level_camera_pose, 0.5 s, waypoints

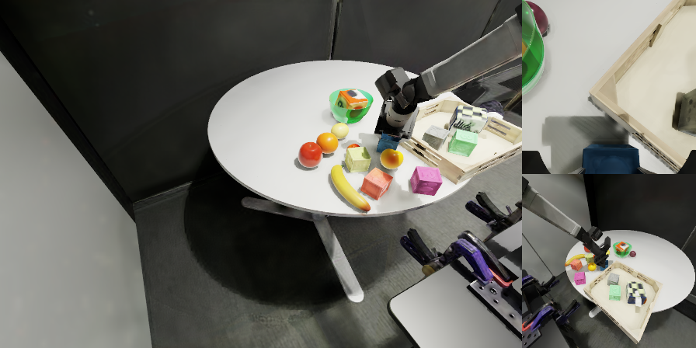R 363 521 636, 28 77 57, 90 0 -44, 45. Camera 559, -6 71 70, 100 8 0
R591630409528577557590500456045

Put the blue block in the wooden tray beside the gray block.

R589603414525571566590510456000
